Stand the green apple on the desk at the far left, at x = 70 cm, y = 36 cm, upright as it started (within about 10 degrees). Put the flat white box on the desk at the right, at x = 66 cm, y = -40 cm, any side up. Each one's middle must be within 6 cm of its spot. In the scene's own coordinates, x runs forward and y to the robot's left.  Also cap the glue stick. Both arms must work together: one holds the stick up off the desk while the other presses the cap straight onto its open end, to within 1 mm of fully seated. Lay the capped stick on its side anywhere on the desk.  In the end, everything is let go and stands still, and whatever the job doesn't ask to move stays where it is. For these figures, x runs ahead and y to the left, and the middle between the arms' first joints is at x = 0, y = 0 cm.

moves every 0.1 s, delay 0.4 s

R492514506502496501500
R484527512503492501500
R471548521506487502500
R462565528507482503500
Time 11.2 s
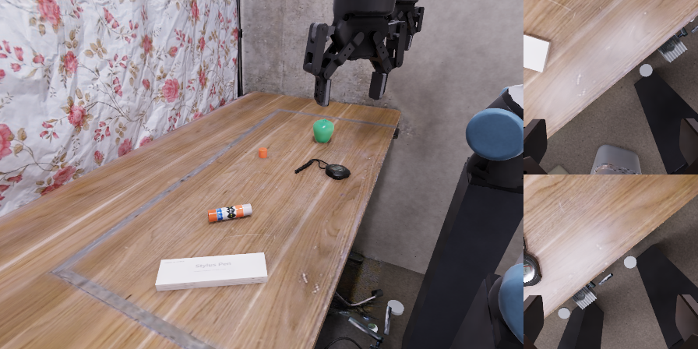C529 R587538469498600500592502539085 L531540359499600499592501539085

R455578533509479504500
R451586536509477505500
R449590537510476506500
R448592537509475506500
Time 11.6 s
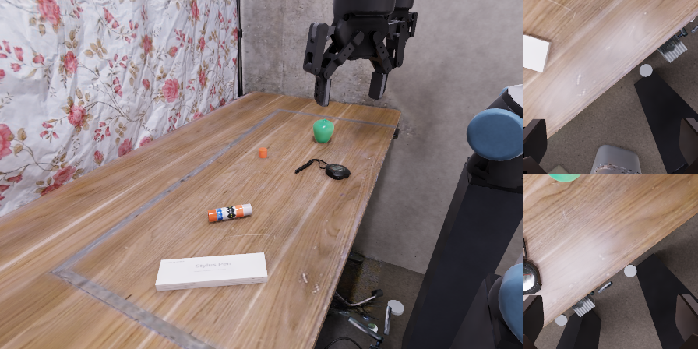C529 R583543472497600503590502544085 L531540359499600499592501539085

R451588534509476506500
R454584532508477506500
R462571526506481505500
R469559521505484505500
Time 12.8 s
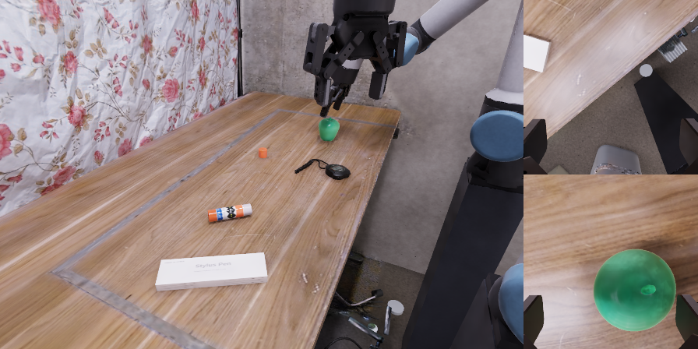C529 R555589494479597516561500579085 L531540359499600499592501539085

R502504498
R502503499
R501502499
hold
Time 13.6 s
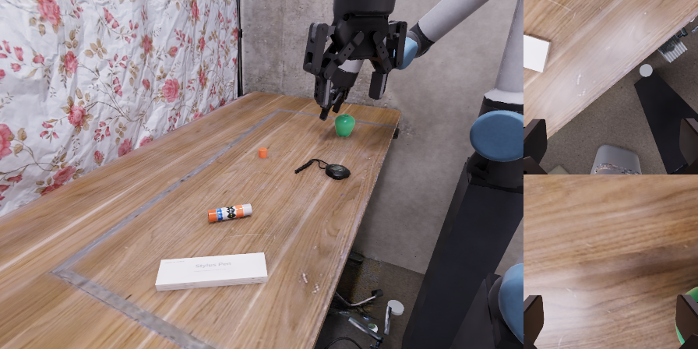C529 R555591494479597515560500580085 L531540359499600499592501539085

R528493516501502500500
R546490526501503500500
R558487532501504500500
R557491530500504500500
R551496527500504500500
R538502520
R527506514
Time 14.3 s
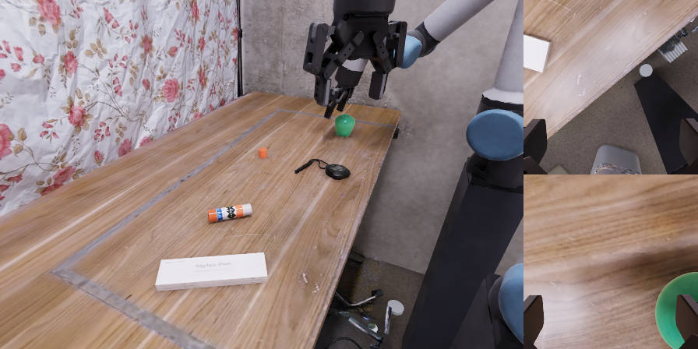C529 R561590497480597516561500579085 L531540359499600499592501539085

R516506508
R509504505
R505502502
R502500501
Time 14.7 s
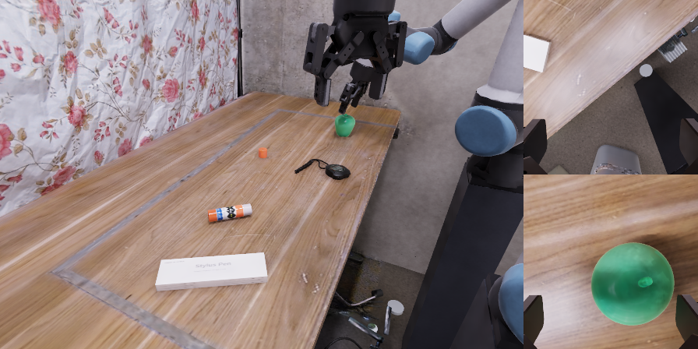C529 R573589504480597516564500577085 L531539359499600499592501539085

hold
hold
hold
R497511504
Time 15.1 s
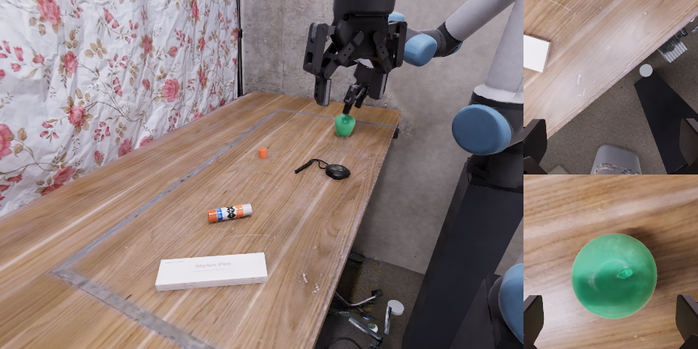C529 R576591505480597517564500577085 L531540359499600499592501539085

R494524507
R492534510
R490540511
R491536509
R493531506
R495523504
R496517502
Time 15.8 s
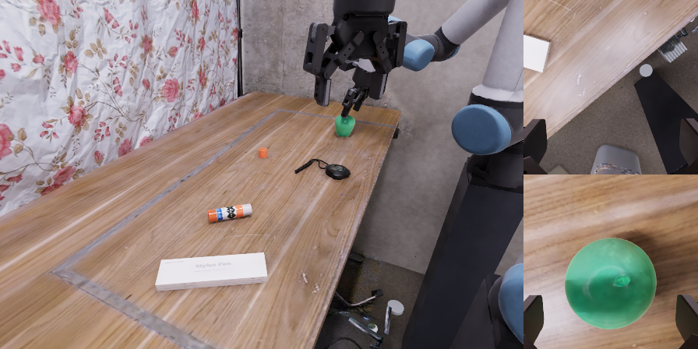C529 R575596507480597517564500577085 L531540359499600499592501539085

R497512501
R498508500
R499505499
R499503499
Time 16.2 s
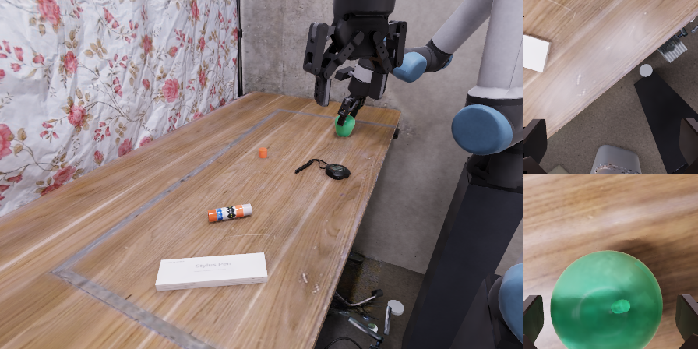C529 R574602509480596517564500577085 L531540359499600499592501539085

R499502499
R500502499
R500501499
hold
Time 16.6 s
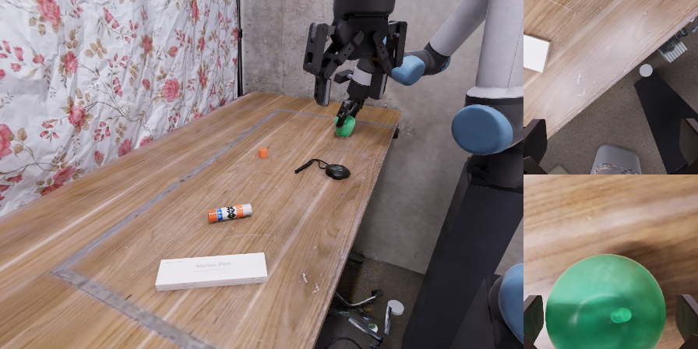C529 R573604509480596517564500577085 L531540359499600499592501539085

hold
hold
R500499500500500500460
R500499500500500500460
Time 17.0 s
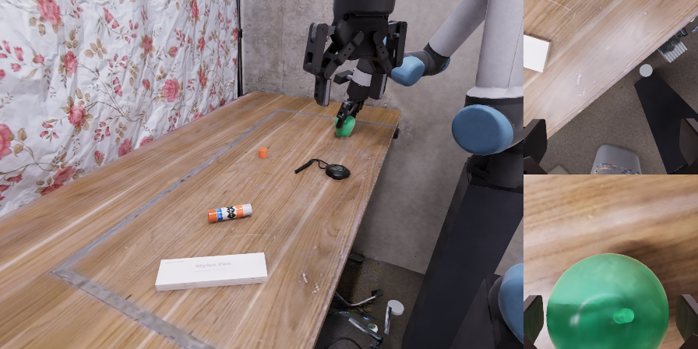C529 R573605509480597517564500577085 L531540359499600499592501539085

R500499500500500500460
hold
R500499500500500500460
R500499500500500500460
R499481500500500500460
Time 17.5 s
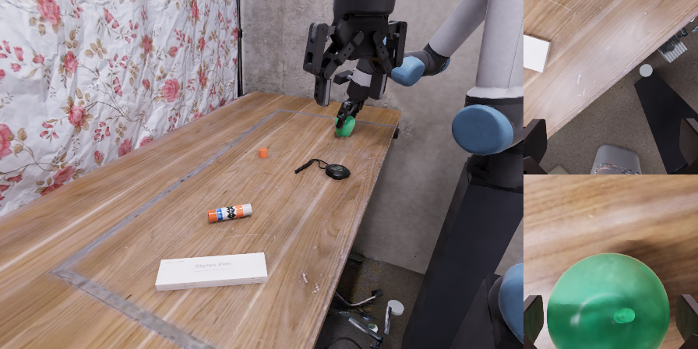C529 R573605509480597517564500577079 L531540359499600499592501539085

R499464499500500500460
R484450485501498500490
R469443471501496500490
R451454453501494500490
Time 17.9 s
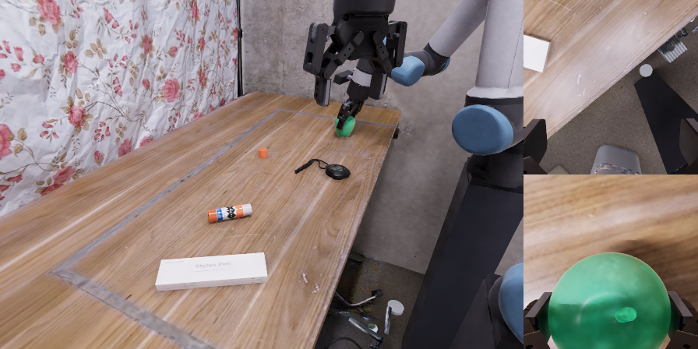C529 R573605509480597517564500577067 L531540359499600499592501539085

R437467439501492500490
R427480429501491500490
R422489424500490500490
R419495420500490500490
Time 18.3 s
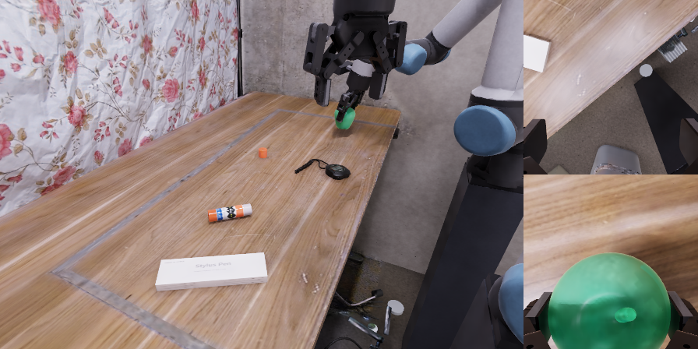C529 R570595506481597516563500577067 L531540359499600499592501539085

R418498419500490500490
R418500418500489501490
R417500418500489501490
R417501418500489501490
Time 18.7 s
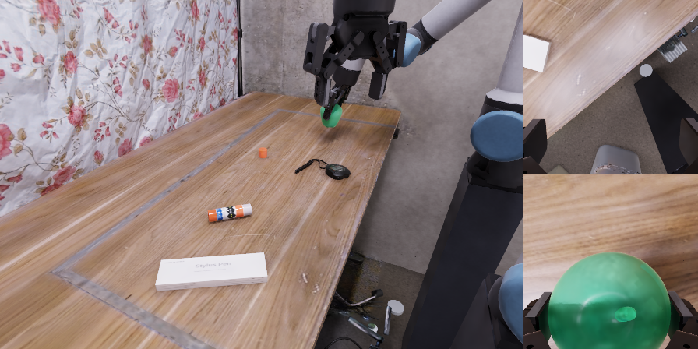C529 R554589490480597515557499582067 L531540359499600499592501539085

R417501418500490500490
R417501417500490500490
R417501417500490500490
R417501417500490500490
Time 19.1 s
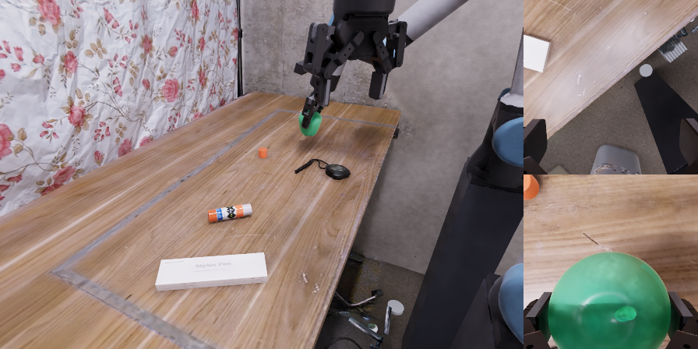C529 R534589471478597513550500587067 L531540359499600499592501539085

R417501417500489500490
R417502417500489500490
R417502417500489500490
R418502417500489500490
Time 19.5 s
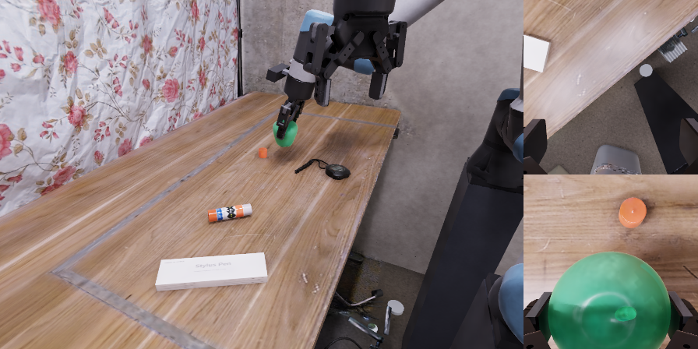C529 R514589451477597511542500591067 L531540359499600499592501539085

R418502417500490500490
R418502417500490500490
R418502417500490500490
R418502417500490500490
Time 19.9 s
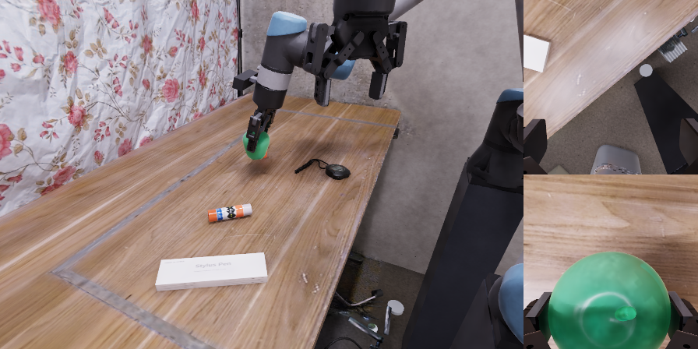C529 R494589432476597509534500594067 L531540359499600499592501539085

R418503417500489500490
R418503416500489500490
R418503416500489500490
R422508421500490500490
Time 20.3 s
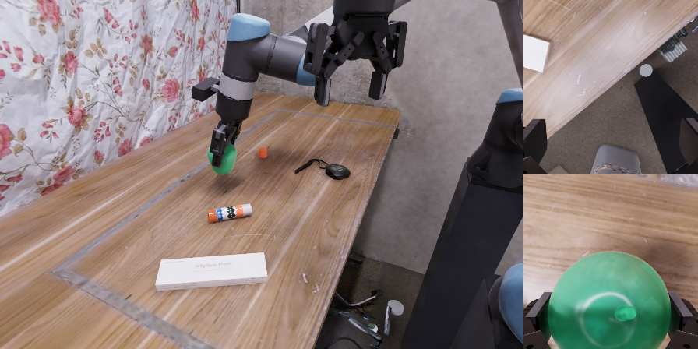C529 R474589412475597507526500597067 L531540359499600499592501539085

R427513425500491500490
R444523442500493500490
R460531458500495500490
R476532474500497500490
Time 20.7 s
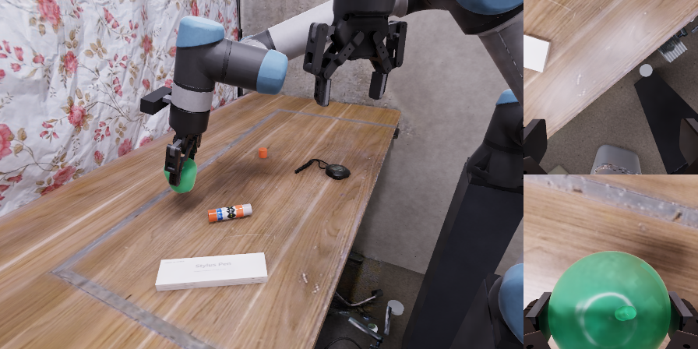C529 R454589393475597504517500599067 L531540359499600499592501539085

R486530485
R493522492
R496515496
R497510498
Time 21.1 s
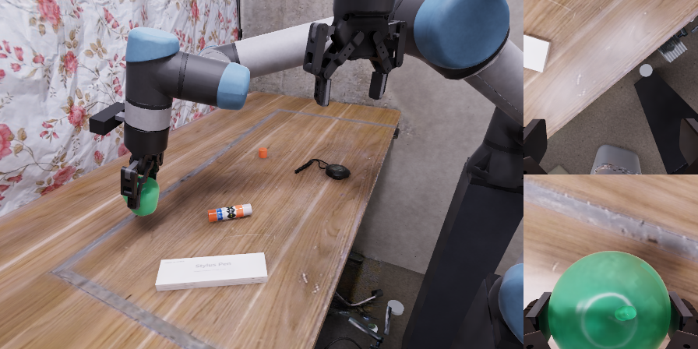C529 R439593378475597503511500599067 L531540359499600499592501539085

R498506499
R498505500
R498504500
R499503500
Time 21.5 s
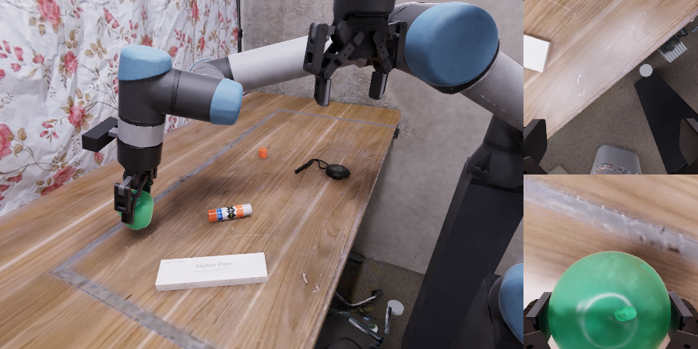C529 R437598375475597503510500600067 L531540359499600499592501539085

R499502500
hold
hold
hold
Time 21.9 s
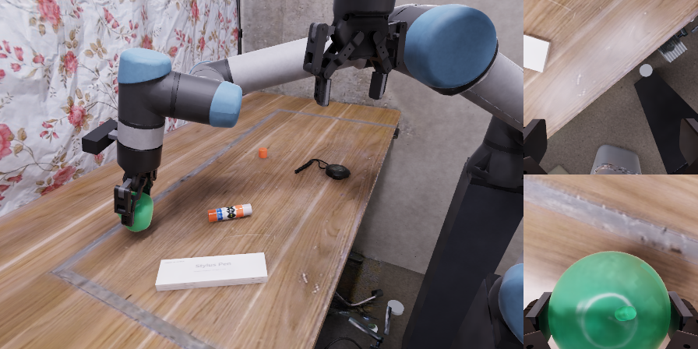C529 R436599375475597503510500600067 L531540359499600499592501539085

hold
R500505500
R500510500
R500514500
R501517500
R501516500
R502515500
